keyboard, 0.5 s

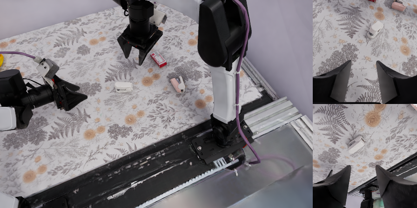R -69 538 465, -2 100 3, 85 3 -53, 51. L -261 614 379, 75 28 59, 65 -19 -73, 52. Camera 690, 0 88 47, 100 0 0

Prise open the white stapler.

R> x1 L> d38 f29 w29 i4 e18 j2 x1
